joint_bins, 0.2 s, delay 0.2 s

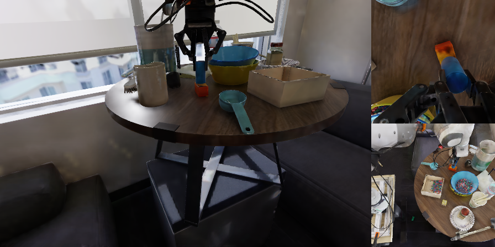R joints 7 13 8 -97 -3 111 63, 616 152 81, 0 0 -100, 72 70 0, 30. Camera 209 485 181, 73 -49 -47, -58 -81 -6

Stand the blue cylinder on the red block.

128 127 128 124 128 131 128 1
